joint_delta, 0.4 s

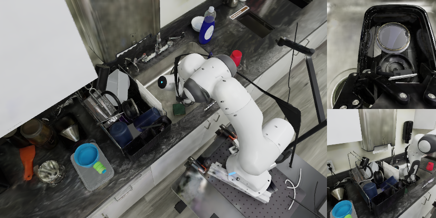R joints -1 60 -14 -100 -59 144 -38, 549 -254 37, -9 -67 -74, -99 13 -1, 88. Camera 69 466 1367, 32 -32 -89, -70 -71 0

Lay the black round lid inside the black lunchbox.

R499491503491502498493501
